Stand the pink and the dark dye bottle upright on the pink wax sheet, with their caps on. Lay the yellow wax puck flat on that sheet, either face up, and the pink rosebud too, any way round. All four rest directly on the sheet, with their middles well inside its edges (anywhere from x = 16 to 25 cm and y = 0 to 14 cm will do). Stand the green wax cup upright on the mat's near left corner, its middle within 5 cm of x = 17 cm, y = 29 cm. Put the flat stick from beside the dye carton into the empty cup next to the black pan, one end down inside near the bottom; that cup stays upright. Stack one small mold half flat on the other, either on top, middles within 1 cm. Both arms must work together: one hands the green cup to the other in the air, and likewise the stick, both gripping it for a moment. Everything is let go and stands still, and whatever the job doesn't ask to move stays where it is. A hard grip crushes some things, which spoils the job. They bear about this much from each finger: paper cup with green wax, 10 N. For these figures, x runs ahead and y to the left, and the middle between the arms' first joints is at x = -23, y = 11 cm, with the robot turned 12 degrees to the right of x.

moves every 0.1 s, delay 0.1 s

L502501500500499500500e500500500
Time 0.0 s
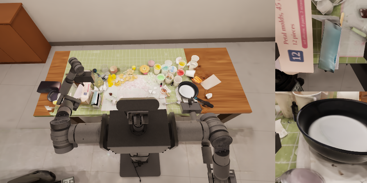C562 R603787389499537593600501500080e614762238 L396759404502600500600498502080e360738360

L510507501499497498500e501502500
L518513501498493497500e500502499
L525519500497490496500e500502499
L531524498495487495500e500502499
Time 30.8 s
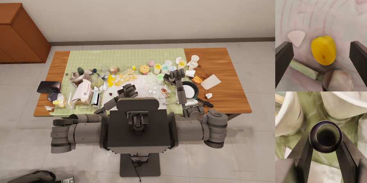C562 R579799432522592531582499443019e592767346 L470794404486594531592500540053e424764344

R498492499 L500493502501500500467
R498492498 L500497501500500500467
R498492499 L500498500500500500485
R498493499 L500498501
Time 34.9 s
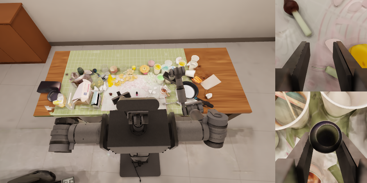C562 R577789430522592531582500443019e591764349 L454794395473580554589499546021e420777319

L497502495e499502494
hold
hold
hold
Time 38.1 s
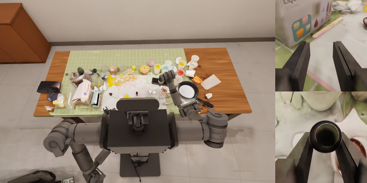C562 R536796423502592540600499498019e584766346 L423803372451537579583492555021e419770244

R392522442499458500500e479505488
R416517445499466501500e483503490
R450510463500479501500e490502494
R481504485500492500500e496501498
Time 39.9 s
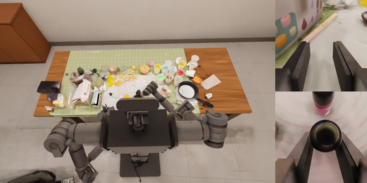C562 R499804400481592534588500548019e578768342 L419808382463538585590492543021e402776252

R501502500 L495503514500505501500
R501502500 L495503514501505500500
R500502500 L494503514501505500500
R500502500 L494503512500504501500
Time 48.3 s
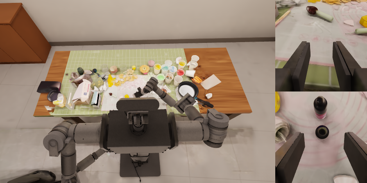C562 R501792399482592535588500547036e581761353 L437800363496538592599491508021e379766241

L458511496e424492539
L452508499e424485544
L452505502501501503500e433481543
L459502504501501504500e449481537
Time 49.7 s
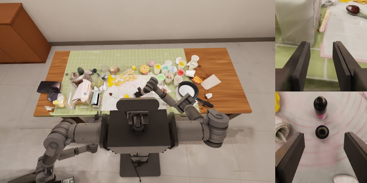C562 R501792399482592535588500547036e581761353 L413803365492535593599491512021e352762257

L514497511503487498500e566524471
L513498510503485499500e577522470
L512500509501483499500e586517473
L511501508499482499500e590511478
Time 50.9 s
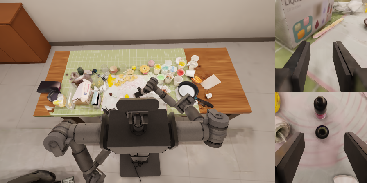C562 R501792399482592535588500547036e581761353 L422803372451537579583491555021e419769243

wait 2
L499502505500502500500
L497503511500504500500
L495503513500505500500e471513515
L495503513500505500500e467514518
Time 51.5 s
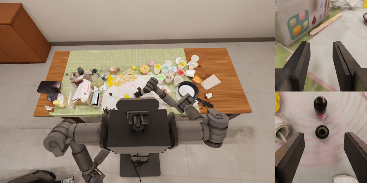C562 R501792399482592535588500547036e581761353 L421806374455539580585492551021e415771244

L496502516501506501500
L495502515501505500500
L495502512500504500500
L495503512500504500500e479506513
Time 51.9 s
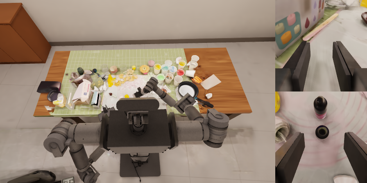C562 R501792399482592535588500547036e581761353 L420807379461538584589492545021e405774249

L495503513501504500500e476507515
L495502515501505501500
L496503514500505501500
L495503513500505500500
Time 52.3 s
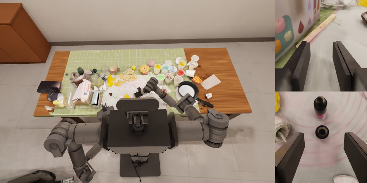C562 R501792399482592535588500547036e581761353 L418809384467538586592493539021e398776254

L494503514500505500500
L495502512501504501500
L497503507
L499505502
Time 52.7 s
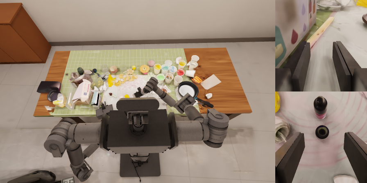C562 R501792399482592535588500547036e581761353 L416810389471538588594492534021e393777256

L500504500
L500504500
L500502498
L500501496
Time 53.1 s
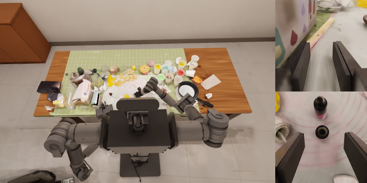C562 R501792399482592535588500547036e581761353 L416810389471537588594492534021e392777256

L499502491
L499501487
L500501485
L500501485
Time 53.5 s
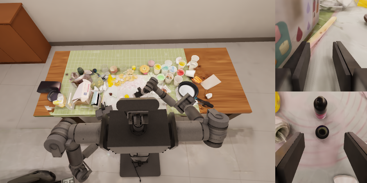C562 R501792399482592535588500547036e581761353 L416810386471536589594492534021e391776254

L500501485
L500501487
L500501487
L500501486
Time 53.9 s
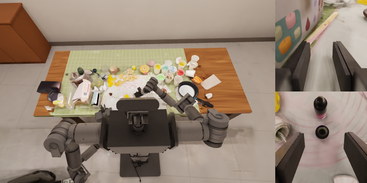C562 R501792399482592535588500547036e581761353 L416810380471536589594492534021e390774250

L500501485
L500501485
L500501484
L500501487
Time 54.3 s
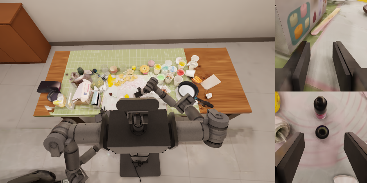C562 R501792399482592535588500547036e581761353 L416810374471536589594492534021e388771246

L499501487
L499501486
L500501485
L500501485
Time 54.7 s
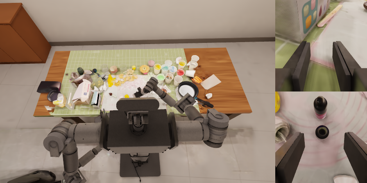C562 R501792399482592535588500547036e581761353 L416810369471536589594492534021e387769242

L500501486
L500501487
L500500490
L500501492
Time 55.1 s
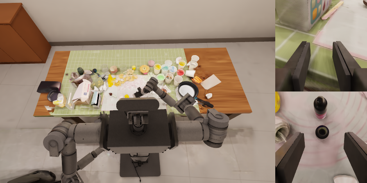C562 R501792399482592535588500547036e581761353 L416811364471536589594492534021e385767239

L500497495
L500493498
L498494498499506500500e478495502
L497497497499510501500e461491504
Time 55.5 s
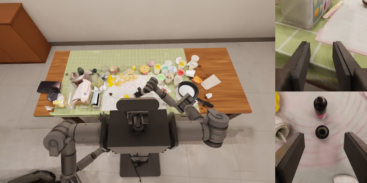C562 R501792399482592535588500547036e581761353 L416809362474537589595492531021e382765238

L496498496500510502500
L497499496500509502500
L496499497500509502500
L496499497500509501500
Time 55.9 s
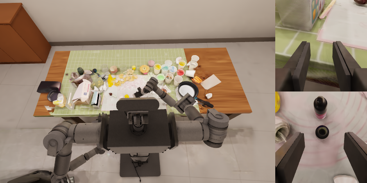C562 R501792399482592535588500547036e581761353 L415809361486537592598495518021e368762239

L497499497500508501500
L497499497500507502500
L497499498500506501500
L497499498500505501500
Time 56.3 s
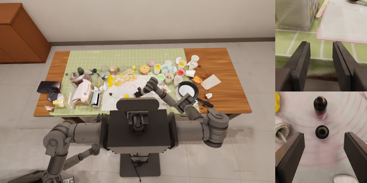C562 R501792399482592535588500547036e581761353 L414808360495537593600496507021e358758241

L498499498500505501500
L498499498500505501500e481493510
L498499498500505501500
L499499499500503501500
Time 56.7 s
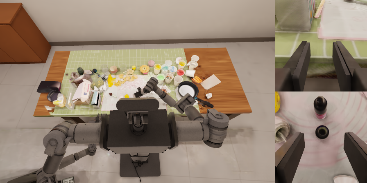C562 R501792399482592535588500547036e581761353 L413808359500537593600498500021e352755244

L498499499500503501500
L499499499500504500500
L498499499500504500500
L498500499500504501500
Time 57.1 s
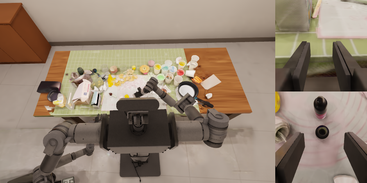C562 R501792399482592535588500547036e581761353 L413808358505537593600498496021e346752246

L498500498500505501500e482492513
L498499498500505501500e481492514
L499499498500505501500
L499499499500503500500
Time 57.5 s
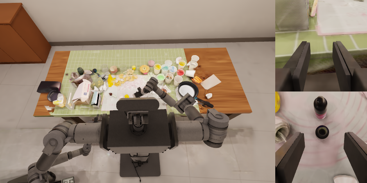C562 R501792399482592535588500547036e581761353 L412808357510538592599499489021e341749250

hold
hold
hold
hold
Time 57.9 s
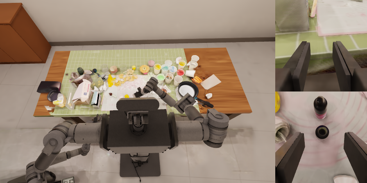C562 R501792399482592535588500547036e581761353 L412808357511538592599499488021e341750250

L502500506500496500500
L504499511500491499500
L506498514500489498500
L505498512500491498500
L505498512500492498500
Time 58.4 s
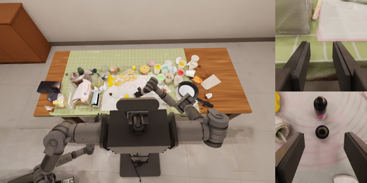C562 R501792399482592535588500547036e581761353 L413807361501538592600498500021e351756247

L505499513500491498500
L506498514501489498500
L505498512501491499500
L506499512500491498500e528517506
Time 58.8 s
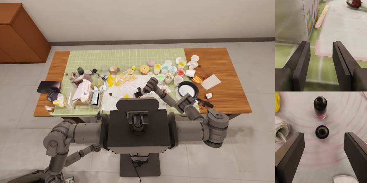C562 R501792399482592535588500547036e581761353 L415806367489537592599496514021e364764246

L505499513500490498500e531518508
L507497515501490498500
L505498512501492499500
L503500513500493499500
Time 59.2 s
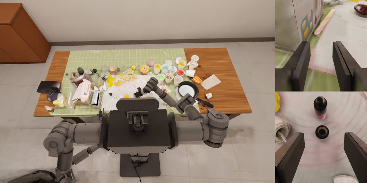C562 R501792399482592535588500547036e581761353 L416806372477537590596494527021e376770248

L501502514500493499500
L500501515501492499500
L500501513500493499500
L500501514500493499500
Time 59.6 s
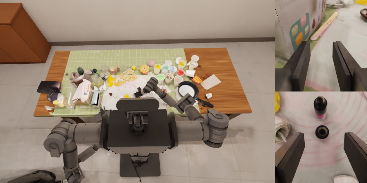C562 R501792399482592535588500547036e581761353 L417807377469538587593493536021e386774252

L500501514501493500500
L500501514501494500500
L500501513500494499500
L500500509500496499500
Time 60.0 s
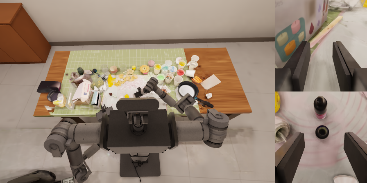C562 R501792399482592535588500547036e581761353 L416808382461538584589493544021e394777256

L500501508500496500500
L499502508500496500500
L501500509500496500500
L500500508500496500500
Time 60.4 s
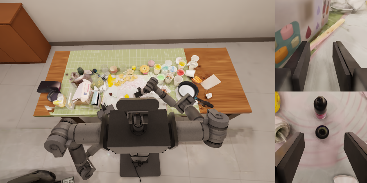C562 R501792399482592535588500547036e581761353 L416808385457538582587493549021e399779260

L500501507501496500500
L500501506501497500500
L500501506500497500500e502503512
L500500505e501504513
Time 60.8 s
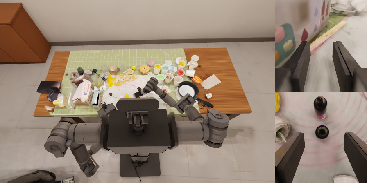C562 R501792399482592535588500547036e581761353 L415809387452537579584493554021e403780263

L501499505
L500500503
L499501503
L499501503
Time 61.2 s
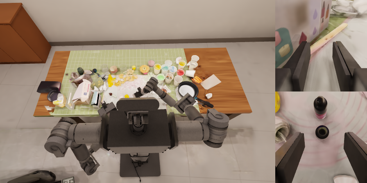C562 R501792399482592535588500547036e581761353 L415809389452537579584493554021e403780266

L499500503
L499500503e494502509
L499501503e494502510
L500500504
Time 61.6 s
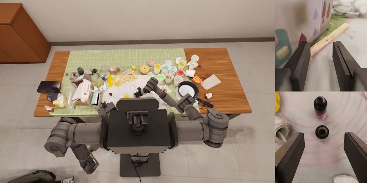C562 R501792399482592535588500547036e581761353 L415809390452537579584493554021e402781268

L499500503
L499500502
L499501502
L499501503
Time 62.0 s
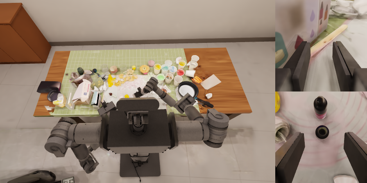C562 R501792399482592535588500547036e581761353 L415809391452537579584493554021e401781269

L499500503
L499500502
L500501502e496501507
L500501502e496502508
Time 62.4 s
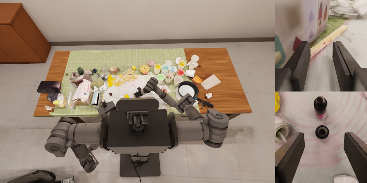C562 R501792399482592535588500547036e581761353 L414810392451537579583493555021e401781270

L500500502
hold
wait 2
L498500502500499499500
L496501503
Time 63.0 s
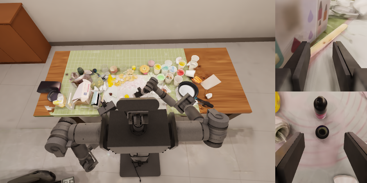C562 R501792399482592535588500547036e581761353 L414810392452537579584492554021e399782271

L498503502
L499504501
L500504500
L500504500
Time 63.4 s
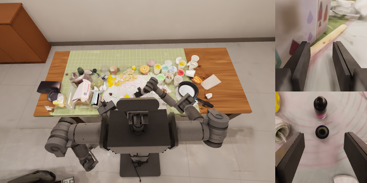C562 R501792399482592535588500547036e581761353 L414810394451537579583492555021e399782272

L500503498
L499501496
L499501490
L500501486
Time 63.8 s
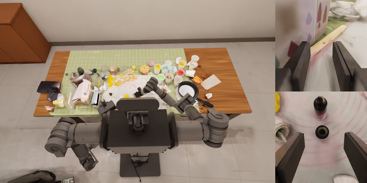C562 R501792399482592535588500547036e581761353 L413810393451536579583491555021e399782271

L500502484
L500502484
L500502484
L500502486
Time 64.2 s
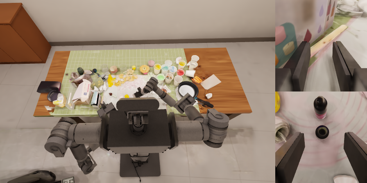C562 R501792399482592535588500547036e581761353 L413810387451536579583491555021e398781267

L500502486
L500501485
L500502484
L500502484
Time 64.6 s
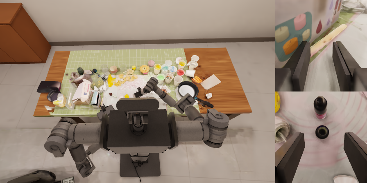C562 R501792399482592535588500547036e581761353 L414810381451536579583491555020e397779263

L500502485
L500502486
L500502485
L500502484
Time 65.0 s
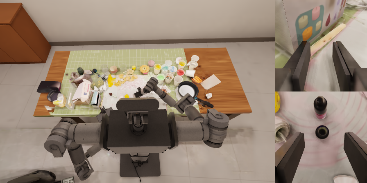C562 R501792399482592535588500547036e581761353 L414810376451536579583491555020e395778258

L500502484
L500502485
L500502485
L500502486
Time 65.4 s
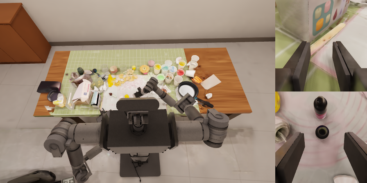C562 R501792399482592535588500547036e581761353 L414810370451536579583491555020e394777255

L500502491
L500501493
L500501493
L500499495
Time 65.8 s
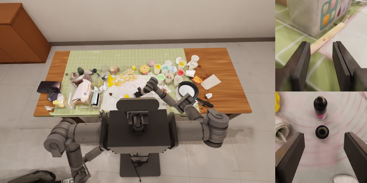C562 R501792399482592535588500547036e581761353 L414810367451536579583491555020e393775252

L500495498
L499495497499507500500e483493490
L497497496500514501500e462488487
L496500495500510502500
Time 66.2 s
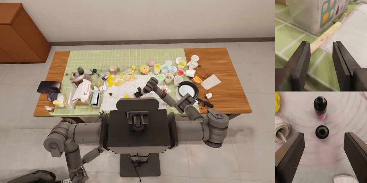C562 R501792399482592535588500547036e581761353 L414810365459537583588492547020e388773250

L496500495499510502500
L497499496499512501500
L496499496500512502500
L497499497500511502500
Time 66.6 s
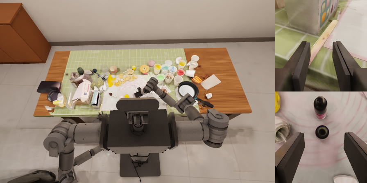C562 R501792399482592535588500547036e581761353 L413809364471537588594494533020e373769248

L497499497500510502500
L497499497500510502500
L498500497499509501500
L497500497499507501500e478489501
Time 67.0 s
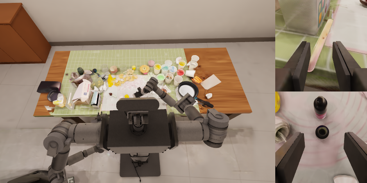C562 R501792399482592535588500547036e581761353 L412809363483537591598496520020e361764249

L498499497500507501500e481489501
L498500497500507501500
L497500498500507501500
L498499498500506501500
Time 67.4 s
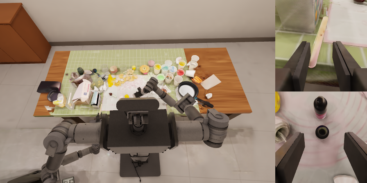C562 R501792399482592535588500547036e581761353 L412809362492537593599496510020e353760250

L498499498500505501500
L499500498500505501500
L498500499500506501500
L498499498500507501500
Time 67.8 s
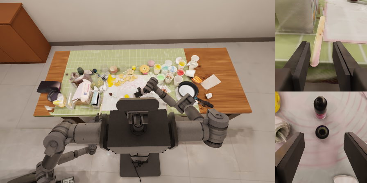C562 R501792399482592535588500547036e581761353 L412809361499537593600497502020e346756253

L498499498500507502500
L498500498499507501500
L498500499499506501500
L498500499500503501500
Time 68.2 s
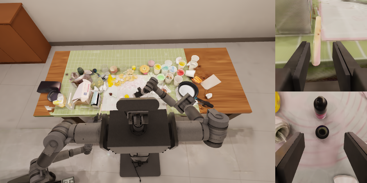C562 R501792399482592535588500547036e581761353 L411808360508538592600499492020e339752256

hold
hold
hold
L502501505500500499500
L505503510500499498500
